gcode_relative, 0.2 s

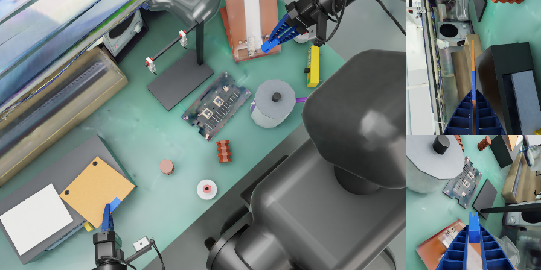R 342 -259 187, 19 74 -65, 61 43 67, 16. L 300 404 144, 80 -53 -28, -23 15 -96, 4. Camera 124 212 1202, 14 -13 -98, -67 -74 0

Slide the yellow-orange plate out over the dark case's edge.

T1 G91 G1 X0.0 Y0.0 Z0.0 A0.0 B0.0 C0.0 S0.0
T2 G91 G1 X25.1 Y-7.1 Z14.9 A0.3 B1.1 C-0.1 S0.0
